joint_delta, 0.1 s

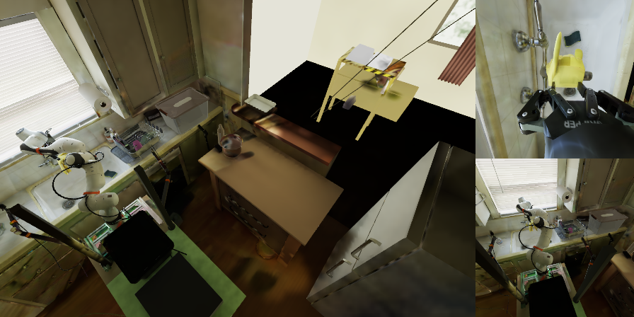R joints -35 55 77 -67 -61 83 -64, 708 37 227, -1 -15 -99, -100 -2 1, 55. Camera -1226 -92 1649, 43 -48 -77, -74 -67 0

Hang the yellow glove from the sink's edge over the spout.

R503501499506500499498499
